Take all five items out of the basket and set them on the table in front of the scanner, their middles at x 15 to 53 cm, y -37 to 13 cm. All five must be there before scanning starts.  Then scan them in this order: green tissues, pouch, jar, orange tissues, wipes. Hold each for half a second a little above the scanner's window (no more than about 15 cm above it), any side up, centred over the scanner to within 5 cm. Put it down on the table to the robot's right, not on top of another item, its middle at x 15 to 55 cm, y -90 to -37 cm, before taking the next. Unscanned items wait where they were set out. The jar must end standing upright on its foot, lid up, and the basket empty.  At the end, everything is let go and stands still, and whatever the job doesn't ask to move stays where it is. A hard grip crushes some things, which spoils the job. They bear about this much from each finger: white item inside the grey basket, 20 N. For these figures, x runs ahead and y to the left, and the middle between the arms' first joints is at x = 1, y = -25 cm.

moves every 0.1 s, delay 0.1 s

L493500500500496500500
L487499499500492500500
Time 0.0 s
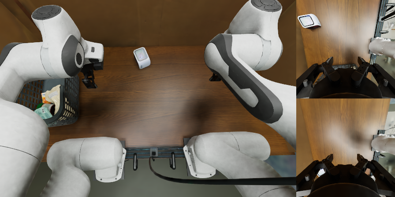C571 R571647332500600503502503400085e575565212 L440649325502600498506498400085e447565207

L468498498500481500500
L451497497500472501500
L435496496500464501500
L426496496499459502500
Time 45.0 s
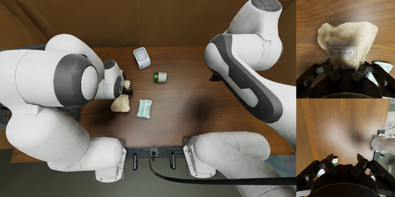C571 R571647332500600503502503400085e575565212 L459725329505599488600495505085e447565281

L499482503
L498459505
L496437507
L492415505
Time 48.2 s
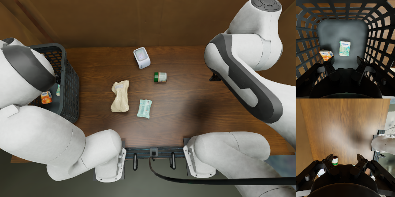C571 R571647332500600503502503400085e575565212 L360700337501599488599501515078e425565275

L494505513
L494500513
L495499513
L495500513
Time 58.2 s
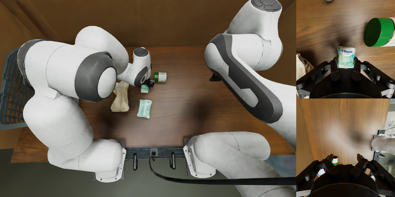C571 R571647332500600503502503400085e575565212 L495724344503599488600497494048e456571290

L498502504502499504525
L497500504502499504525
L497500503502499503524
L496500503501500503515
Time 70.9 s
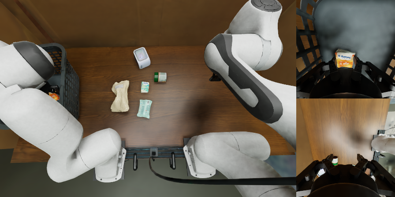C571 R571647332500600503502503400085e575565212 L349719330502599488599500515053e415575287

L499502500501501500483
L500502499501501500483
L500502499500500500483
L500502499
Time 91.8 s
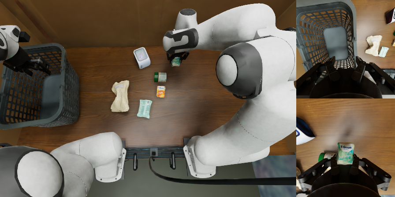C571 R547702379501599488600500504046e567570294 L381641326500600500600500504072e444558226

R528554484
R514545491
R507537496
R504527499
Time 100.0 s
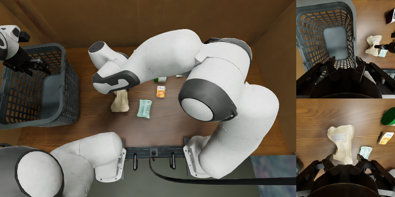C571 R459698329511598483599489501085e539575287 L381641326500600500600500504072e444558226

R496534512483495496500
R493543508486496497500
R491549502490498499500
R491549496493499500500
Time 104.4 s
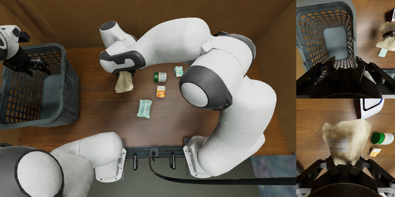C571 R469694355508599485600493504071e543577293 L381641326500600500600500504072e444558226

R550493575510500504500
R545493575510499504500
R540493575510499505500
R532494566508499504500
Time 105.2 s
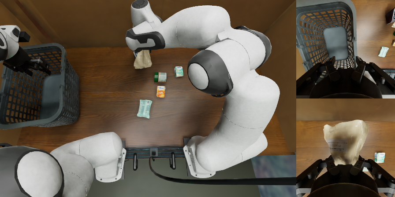C571 R493691395501600504600499503071e551579301 L381641326500600500600500504072e444558226

R502495509
R501495504
R502495503
R502495502
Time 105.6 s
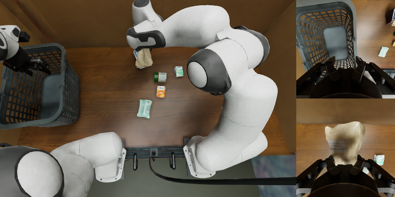C571 R493692397500600505600500503071e552580302 L381641326500600500600500504072e444558226

R502495502
R502495502
R502496501
R502497500
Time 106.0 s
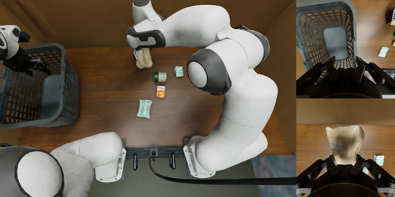C571 R493691398500600506600500503071e552580302 L381641326500600500600500504072e444558226

R501498498
R501499497
R500500496
R501500497
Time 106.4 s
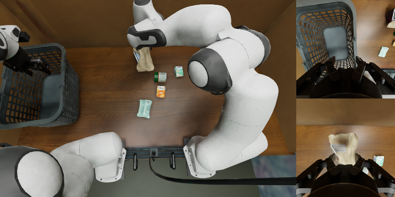C571 R494690399499600506600500503071e552580302 L381641326500600500600500504072e444558226

R501500497
R502500498
R501500498
R501499499
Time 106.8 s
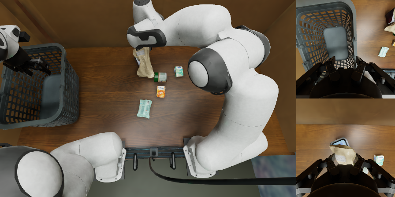C571 R494690398500600505600500504071e552580302 L381641326500600500600500504072e444558226

hold
hold
R501492499500500500514
R500484498500500500514
R500473494500500500510
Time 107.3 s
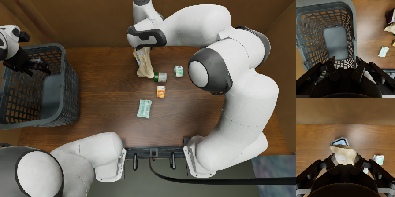C571 R494690398500600505600500503079e552580302 L381641326500600500600500504072e444558226

R499463490
R498472480506500494500
R496484471511501488500
R495504457517502481500
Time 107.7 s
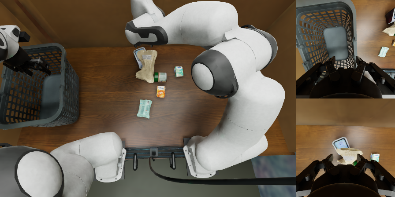C571 R494682396503600508600497504085e552576298 L381641326500600500600500504072e444558226

R492519445521502478500
R492523446520501480500
R494522452519501484500
R499514467514501490500
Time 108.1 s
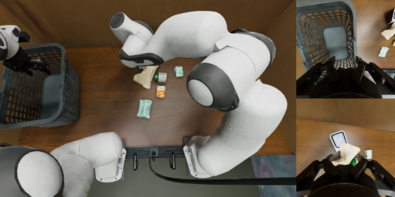C571 R490686383526593525596472502085e547573290 L381641326500600500600500504072e444558226

R504508480511502494500
R507502491507502497500
R508498496504502499500
R507497497503502500500
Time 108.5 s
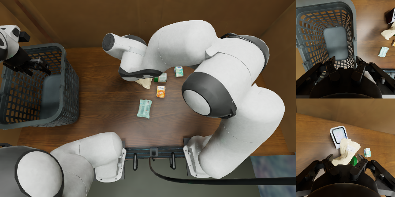C571 R489689376534588534593465499085e544572287 L381641326500600500600500504072e444558226

R505497497
R504498495
R503499494
R502500495
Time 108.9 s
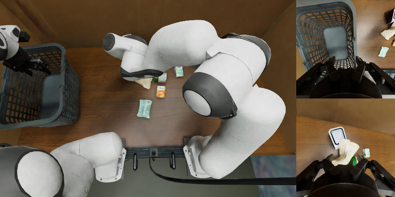C571 R490689377534587535593464498085e544572286 L381641326500600500600500504072e444558226

R500500496
hold
hold
R499501502
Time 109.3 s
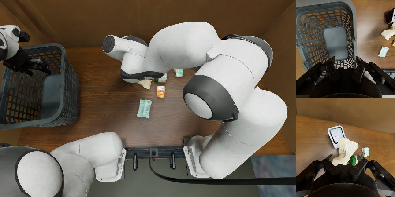C571 R491688375535587535593464497085e544571285 L381641326500600500600500504072e444558226

R499502502
R499502502
R498501501
R498501501
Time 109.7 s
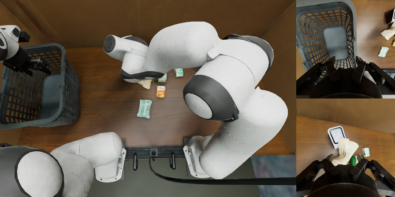C571 R491688375534587536593465497085e544571285 L381641326500600500600500504072e444558226

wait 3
R503504500497503502500
R506508499494505504500
R513516497487512509500
R518523495482517513500
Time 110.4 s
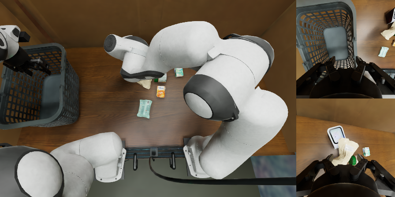C571 R492689375534588533594466495085e544571286 L381641326500600500600500504072e444558226

R519528495479518515500
R517530496478518516500
R512532496484513512500
R507533497489507509500
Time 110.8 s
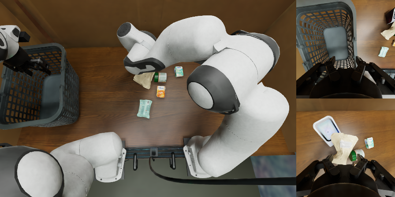C571 R499695374526596511595476481085e548572289 L381641326500600500600500504072e444558226

R501536497493503506500
R498538495495501504500
R497537495496500503500
R497535497497500503500
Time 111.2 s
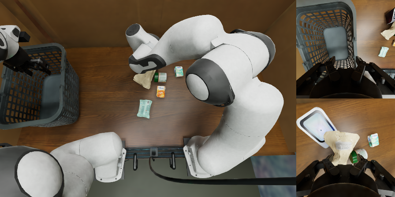C571 R503705374522597505595479478085e548575294 L381641326500600500600500504072e444558226

R490526498498503502500
R484518498499505502500
R479514496501508503500
R474513495502509504500
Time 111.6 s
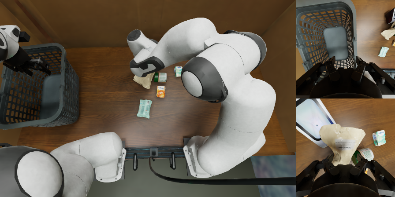C571 R501712372521598504595481476085e546578297 L381641326500600500600500504072e444558226

R472516491503509505500
R473520488503509505500
R476523483502509505500
R478526480501508505500
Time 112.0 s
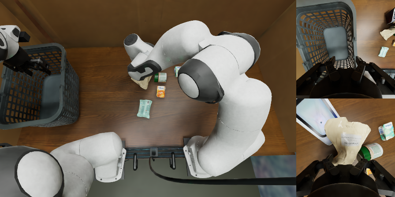C571 R495715370517598506594486468085e544579297 L381641326500600500600500504072e444558226

R479525477500507504500
R479523475500507503500
R478519474499507502500
R477515473499507501500
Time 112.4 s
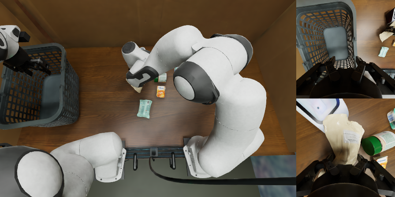C571 R489721363514599506592489462085e541581297 L381641326500600500600500504072e444558226

R477511473499507501500
R477508472498506501500
R477507471497506502500
R477506470496506502500
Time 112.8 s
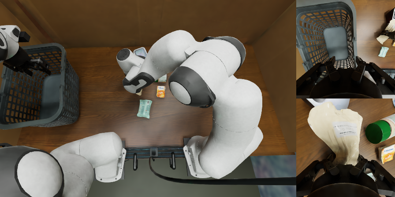C571 R483723355514599505590489457085e538581295 L381641326500600500600500504072e444558226

R480505474496505502500
R483505477497505502500
R489504484497504501500
R493504490497503501500
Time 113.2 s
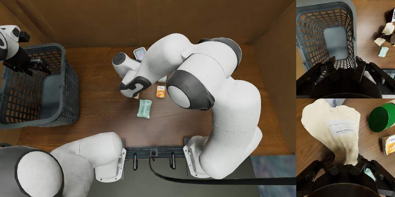C571 R478724349513599504589490455085e536581294 L381641326500600500600500504072e444558226

R497497495497503501500
R499490498497502501500
R501475503498502501500
R503461506498502501500
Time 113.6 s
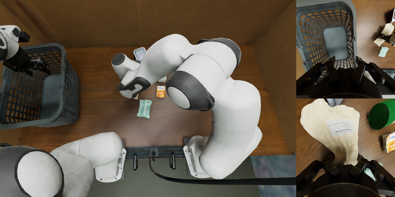C571 R477723348513599504588490454085e536581293 L381641326500600500600500504072e444558226

R505448508491503503500
R507441508485503506500
R507443508482503508500
R506449508482503508500
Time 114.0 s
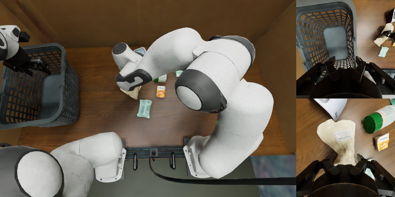C571 R478711352509600498587491451085e541576291 L381641326500600500600500504072e444558226

R503463503484502507500
R498475498487501505500
R495487494490499504500
R493493492493499503500
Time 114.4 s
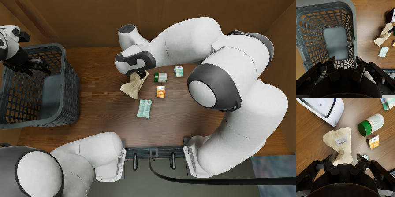C571 R481700355503599487585491449085e547573291 L381641326500600500600500504072e444558226

R493496491494499502500
R494496492494499502500
R495496493494499501500
R496496494495499501500
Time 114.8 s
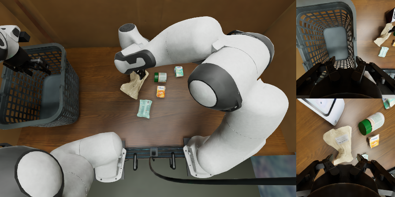C571 R480699355502599485586491449085e548573291 L381641326500600500600500504072e444558226

R496497497496499501500
R497498499497499501500
R498500500
R499502501
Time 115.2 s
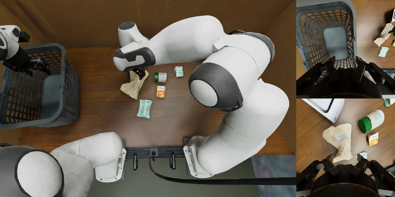C571 R479698353501598482586490450085e548573291 L381641326500600500600500504072e444558226

R499503501
R499503500
R499502500
hold
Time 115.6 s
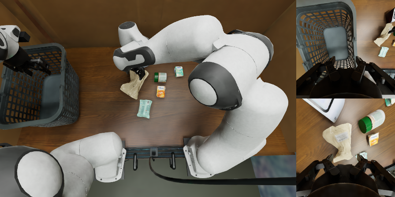C571 R479698353501598481586489451085e548573292 L381641326500600500600500504072e444558226

hold
hold
hold
R493500496501497501460
R486500491502493502460
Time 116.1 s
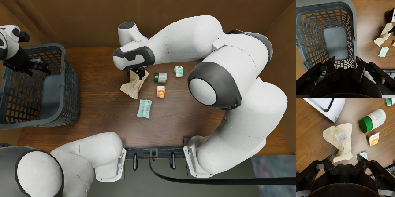C571 R479698353501598481586489451083e548573292 L381641326500600500600500504072e444558226

R470501482504486505460
R457502476506480507460
R459509477507480507460
R466516481506483506460
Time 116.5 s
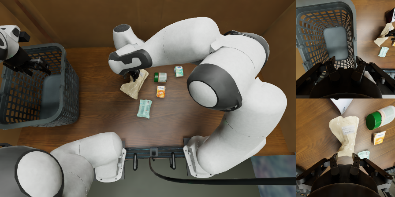C571 R470698348498598482592494462047e546574291 L381641326500600500600500504072e444558226

R482532490505489503470
R495544499505494502479
R499547504504497501489
R498545505504498500500
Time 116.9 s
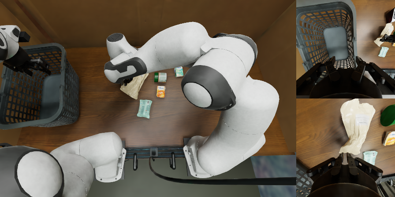C571 R463704343496598483596499472012e543577293 L381641326500600500600500504072e444558226

R494539507504498500500
R490533508504498500500
R488528510505499500500
R488525510505499500500
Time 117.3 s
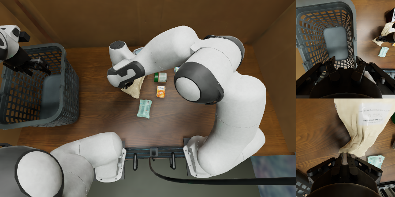C571 R462715343496598482596499473012e540582298 L381641326500600500600500504072e444558226

R492518510505499500500
R495513508505500499500
R498501508505500499500
R499491508505500499500
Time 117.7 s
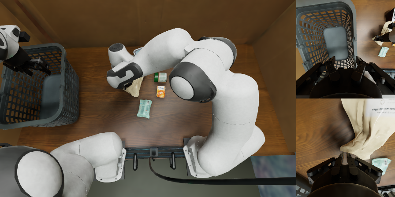C571 R460719344496598482597500474012e538585300 L381641326500600500600500504072e444558226

R500470507505500499500
R501452505504500499500
R506441504504500498540
R510437503503500498540
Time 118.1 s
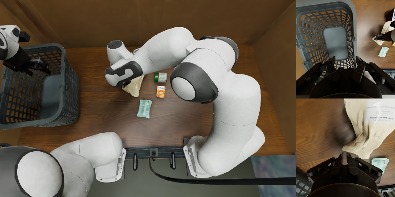C571 R458713346495599484597501474013e539583298 L381641326500600500600500504072e444558226

R524451509502501501540
R537468515502502504540
R546486519502502505540
R551497519502501505540
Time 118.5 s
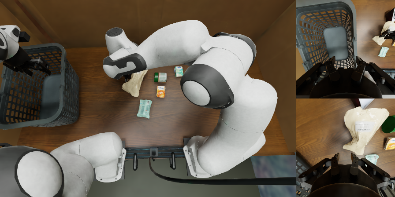C571 R462699351493599486596503474047e544576293 L381641326500600500600500504072e444558226

R540500513503501505533
R528500506503500504524
R514498499503500503515
R506496494503500502506
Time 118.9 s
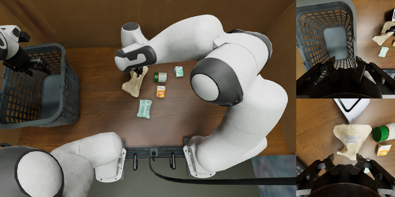C571 R474700357490598486596506472082e550574294 L381641326500600500600500504072e444558226

R502495493503500502500
R503495494503500502500
R504496495503500501500
R505497496503500501500
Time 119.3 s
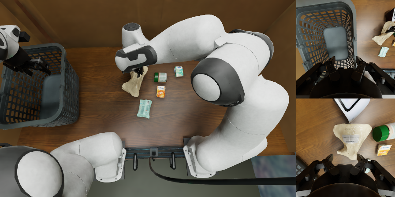C571 R473699357489598486596507473085e550574293 L381641326500600500600500504072e444558226

R505497496
R504498497
R503499498
hold
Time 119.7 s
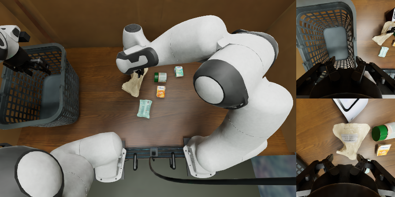C571 R475699356488599488596508473085e551572292 L381641326500600500600500504072e444558226

hold
R499501502
R499501502
R498501502
R498501502
R498501501
R498501501
R498501501
R498501501
R498501501
R498501501
R498501501
R498501501
R498501501
hold
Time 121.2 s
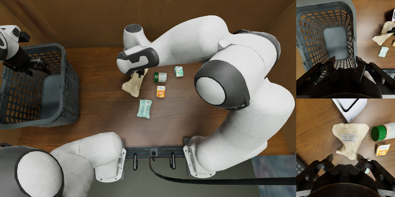C571 R475698356488599489596509473085e551572291 L381641326500600500600500504072e444558226

hold
hold
hold
hold
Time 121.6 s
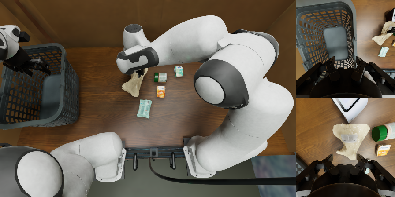C571 R475699356488599488596509473085e551572292 L381641326500600500600500504072e444558226

hold
R506504500501501500500
R512509501502502499500
R520519502503503499500
R527528504504505499500
R524535504504504499500
R518538503503503499500
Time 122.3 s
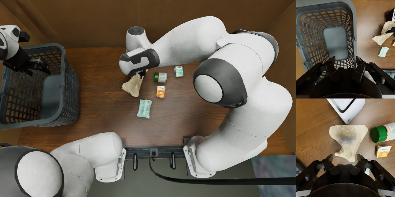C571 R478703357488599490595509470085e551573293 L381641326500600500600500504072e444558226

R511538504503501499500
R505538505503500499500
R503535505503500499500
R501532506503500499500
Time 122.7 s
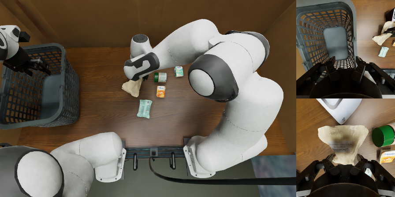C571 R481714357487599490595509469085e549577298 L381641326500600500600500504072e444558226

R499528507503500499500
R498526508503500499500
R499523508503500498500
R499520508503501498500
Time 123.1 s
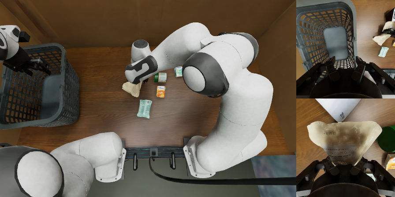C571 R480722357487599490595509469085e547582302 L381641326500600500600500504072e444558226

R500514507
R500512504
R501510503
R501508502
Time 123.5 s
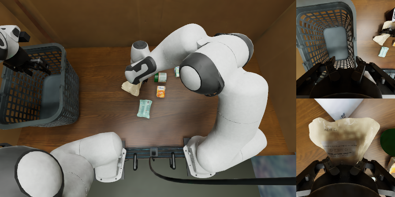C571 R480725359488599491595509470085e546584303 L381641326500600500600500504072e444558226

R501508502
R502507502
R501507501
R501506500
